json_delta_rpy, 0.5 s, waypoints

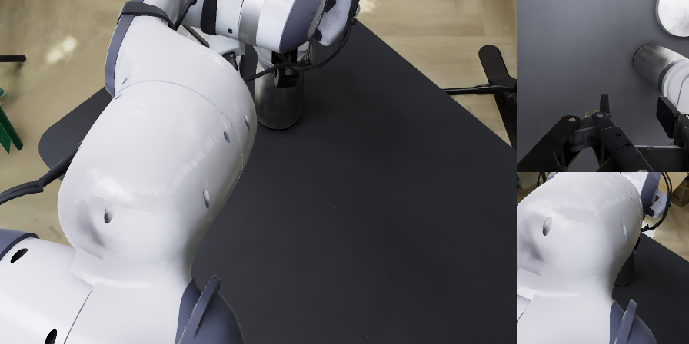R 555 303 349, -2 3 -100, 58 81 2, 50. Camera 199 -67 1169, 25 29 -92, 76 -65 0

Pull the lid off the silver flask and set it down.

{"arm": {"position": {"x": 84.0, "y": 90.4, "z": -54.6}, "rotation": {"roll": -1.6, "pitch": -1.0, "yaw": -8.2}}}
